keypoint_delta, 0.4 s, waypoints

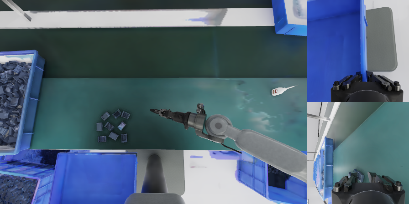R -8 624 96, -85 45 28, 46 89 -3, 28. L -313 753 -434, 34 92 20, 0 21 -98, 11. Camera 710, -1 97 22, 100 1 0

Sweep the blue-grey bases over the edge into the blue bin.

R404535526496478503482474501 L506555519501498506502503484
